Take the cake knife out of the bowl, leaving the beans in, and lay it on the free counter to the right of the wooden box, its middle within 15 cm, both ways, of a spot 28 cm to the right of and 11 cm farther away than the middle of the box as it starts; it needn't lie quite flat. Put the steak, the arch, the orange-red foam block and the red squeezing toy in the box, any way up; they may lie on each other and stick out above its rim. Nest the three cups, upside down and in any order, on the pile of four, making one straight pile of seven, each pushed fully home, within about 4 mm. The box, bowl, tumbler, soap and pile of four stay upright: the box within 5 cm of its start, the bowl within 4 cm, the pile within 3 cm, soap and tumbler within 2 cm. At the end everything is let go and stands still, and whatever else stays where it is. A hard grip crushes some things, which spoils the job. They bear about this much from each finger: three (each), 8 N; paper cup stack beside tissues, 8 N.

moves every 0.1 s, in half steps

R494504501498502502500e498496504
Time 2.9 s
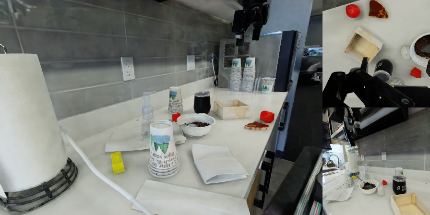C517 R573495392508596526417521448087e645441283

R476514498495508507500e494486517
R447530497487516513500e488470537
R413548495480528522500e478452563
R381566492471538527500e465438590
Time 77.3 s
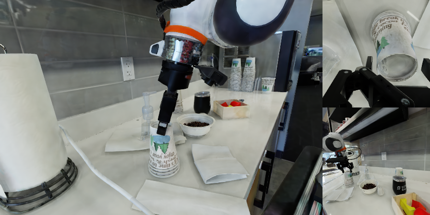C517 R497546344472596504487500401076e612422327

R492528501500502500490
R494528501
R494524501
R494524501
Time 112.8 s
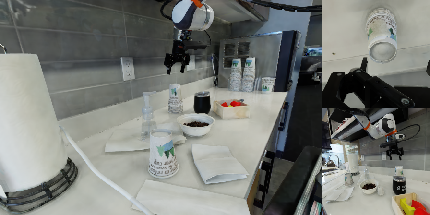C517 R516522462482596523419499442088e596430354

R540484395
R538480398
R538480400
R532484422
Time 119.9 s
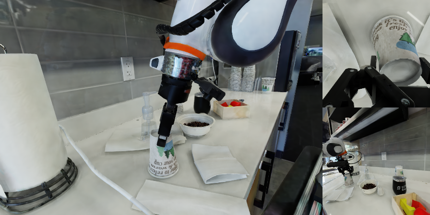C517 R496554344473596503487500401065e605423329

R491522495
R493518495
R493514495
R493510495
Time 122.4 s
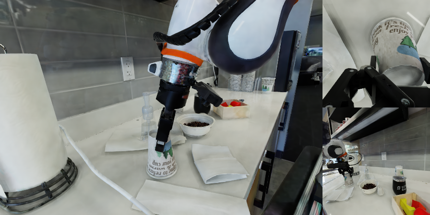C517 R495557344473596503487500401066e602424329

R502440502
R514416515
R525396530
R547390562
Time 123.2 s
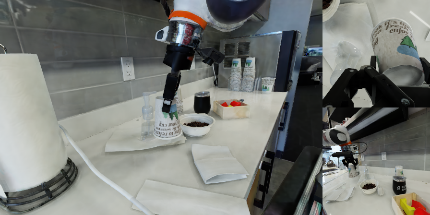C517 R502535360473596504484499401066e622423328

R587406602500492502500
R587408600502492500500
R585406602502492500500
R583406604502492500500
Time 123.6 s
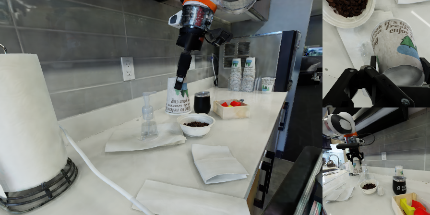C517 R512523375472596503484498401066e633424327

R581408606502492500500
R564434576504494498500
R545458544504494498500
R528480515504492498500
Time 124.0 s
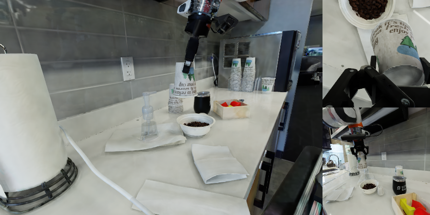C517 R519514386471596503484498401066e639426326

R521492504504492496500
R519494504504492496500
R519494504504492496500
R517492504502494498500
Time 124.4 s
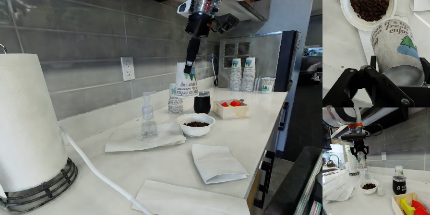C517 R520514386473596504486500401066e639426326

R513490505
R508492503
R504496502
hold
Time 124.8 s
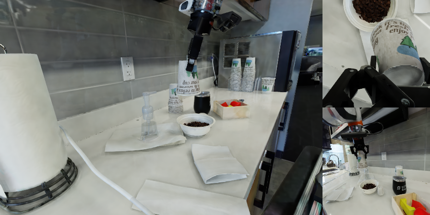C517 R521512387473596504487500401066e641426325

hold
R498504498
R498504498
R498504498
R498504498
R498504498
R498504498
R498504500
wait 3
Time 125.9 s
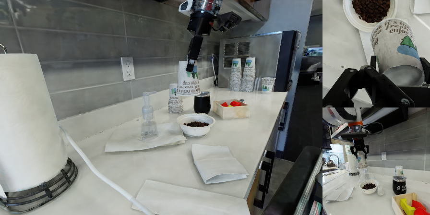C517 R521513387473596503487500401066e640426326

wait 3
R496498524500508502500
R495498549500514502500
R491498571500520502500
R489496588502526500500
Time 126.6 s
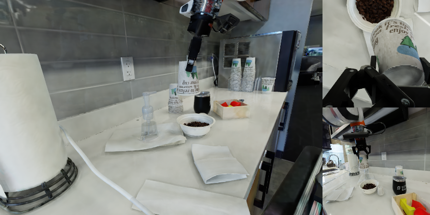C517 R522513392473596504483499402066e639426327

R486496594502528500500
R484496596502528500500
R484498596502528500500
R484498594502528500500
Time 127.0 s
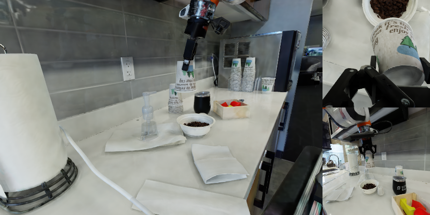C517 R521513402473596507472499404066e633424329

R484496594502528500500
R483496592502528500500
R481496592500528500500
R482496594500528500500
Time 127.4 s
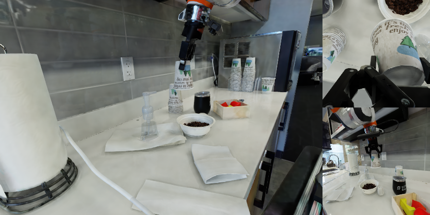C517 R521513416476596511460500408066e625423332

R482496594500528502500
R479496593498528502500
R479496593498528502500
R479496593498528502500
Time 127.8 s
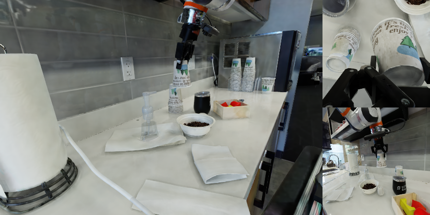C517 R520513428477596514449501414066e617423336

R479496593498528502500
R479498591498528502500
R479498591498528502500
R479498591498528502500
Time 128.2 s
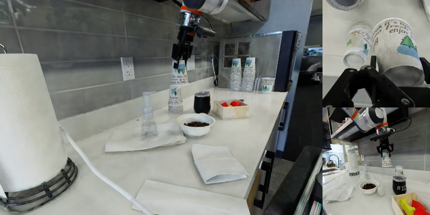C517 R519513441479596517439501420066e608424340

R481498590498528502500
R481498590498528502500
R483498590498528502500
R483498590496528502500
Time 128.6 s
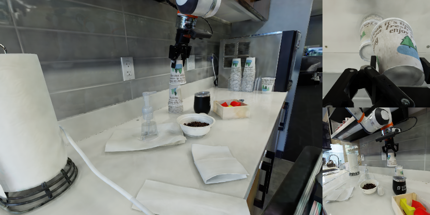C517 R518512453481596521430502428066e600426345

R483498588496528500500
R483498588494528501500
R482498582496526500500
R482500578496524502500
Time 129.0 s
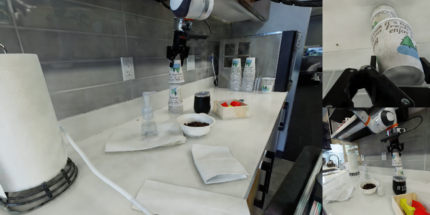C517 R517512465483596523422502437066e592429350

R485510554496518502500
R487520533494512503500
R489536515494508503500
R491548507494506503500
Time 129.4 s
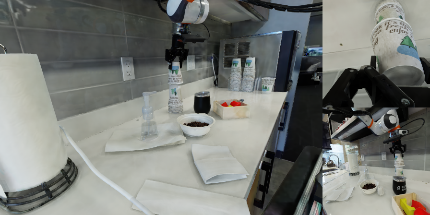C517 R517516470485596523420502440066e588432353

R492560505496506502500
R493572507496504504500
R492580505499504506500
R494584505499504506500
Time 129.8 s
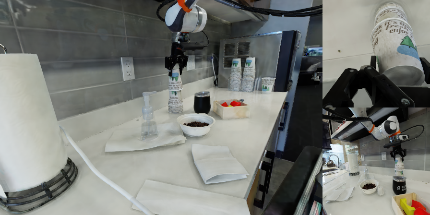C517 R516526470487597523419503442066e584434355

R494584503499502506500
R494584501499500506500
R494572499499500508500
R494560499499498508500
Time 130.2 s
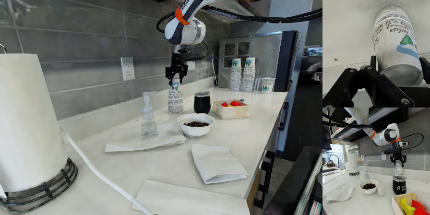C517 R516538470487597523418503443066e581437357

R494544499499498508500
R494532499499498508500
R494518499499500506500
R496510498499500506500
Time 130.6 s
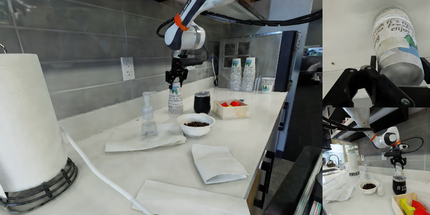C517 R516542470487597523418503442066e579438359

R496508500499500506522
R496508500499500506522
R496508500499500506520
R496506500499500506510
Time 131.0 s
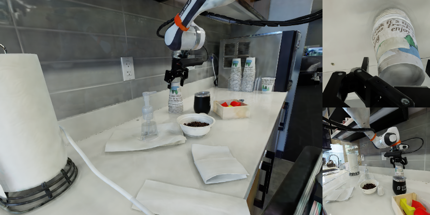C517 R516542470486596522418502442087e579438359

R496506498499500506500
R498502498
R498452498
R498402498
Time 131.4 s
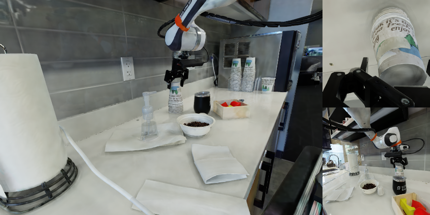C517 R515542471484596523418500443088e581438359

R517368470
R540354442
R569364410
R587380385496504496500
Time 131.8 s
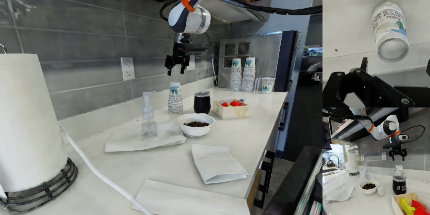C517 R518522467482595524420500441088e589432353

R572424400496504496500
R555462424496504496500
R537490452495504494500
R527506471495506492500
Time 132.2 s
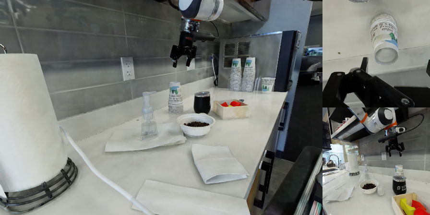C517 R523514458481595523420498440088e601426346

R520508484495506492500
R517504488497506494500
R513498493498506496500
R509494493
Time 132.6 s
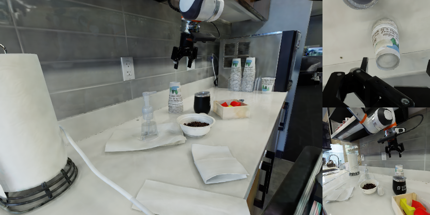C517 R525516457484596522419500442088e601426345

R508494495
R504494498
hold
hold
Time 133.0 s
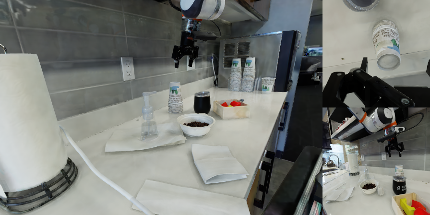C517 R526515456484596522418500442088e602426345

hold
hold
hold
hold
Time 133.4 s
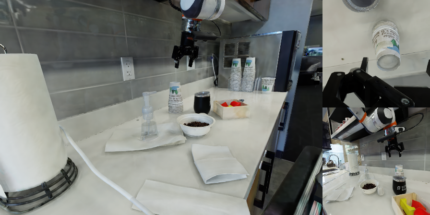C517 R526515456484596522418499442088e602426345

hold
hold
hold
hold
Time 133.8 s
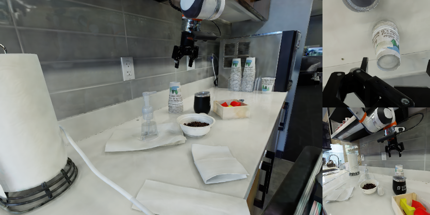C517 R526515456484596522418499442088e602426345

hold
hold
hold
hold
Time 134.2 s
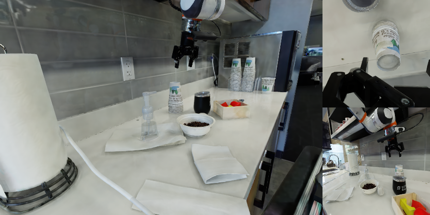C517 R526515456484596522418499442088e602426345

done
